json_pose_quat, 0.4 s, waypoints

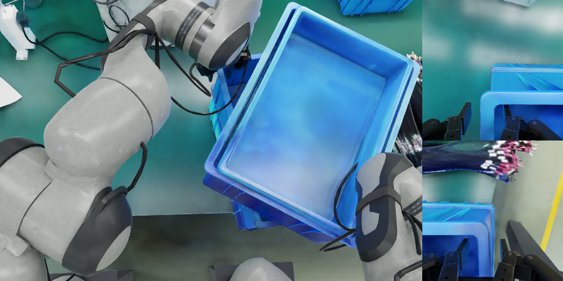R 227 -524 315, 0 0 -100, -98 -19 0, 46. L 572 -163 313, 0 1 -100, 19 -98 -1, 46. Camera 142 -46 1167, 28 -10 -96, -4 -100 9
{"right": {"position": [0.227, -0.524, 0.315], "rotation": [0.002, -0.771, 0.637, 0.000], "gripper": 0.046}, "left": {"position": [0.572, -0.163, 0.313], "rotation": [0.003, -0.996, -0.093, -0.001], "gripper": 0.046}}

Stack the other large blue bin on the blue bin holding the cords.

{"right": {"position": [0.225, -0.527, 0.420], "rotation": [-0.023, -0.834, 0.551, -0.039]}, "left": {"position": [0.573, -0.160, 0.420], "rotation": [0.000, -0.999, 0.029, -0.046]}}
